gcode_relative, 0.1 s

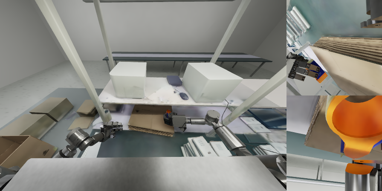R 501 -288 183, 77 -16 -62, -36 -91 -22, 80, tips -58 -49 146, -86 -145 147, -58 -157 143, -6 -90 64. L 397 198 198, 24 -97 6, 21 -1 -98, 128, tips -62 47 147, -94 191 126, -73 218 120, -11 105 32. Base. Camera 56 1 860, 76 -1 -65, -1 -100 0

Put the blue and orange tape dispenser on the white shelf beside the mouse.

T1 G91 G1 X0.0 Y0.0 Z0.0 A0.0 B0.0 C0.0 S43.4
T2 G91 G1 X0.0 Y0.0 Z0.0 A0.0 B0.0 C0.0 S128.0
M100 (base) -3.4 0.0 0.0
